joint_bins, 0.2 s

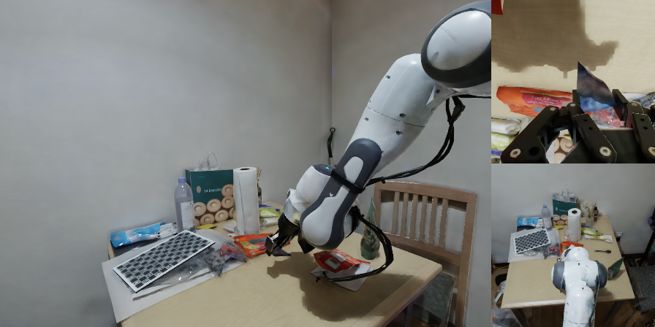R joints -14 39 9 -115 -17 188 6, 720 -20 74, 55 5 -83, -10 100 0, 45. Camera 170 464 474, 81 -57 -15, -58 -81 -5

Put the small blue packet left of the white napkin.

151 116 107 97 135 146 134 128
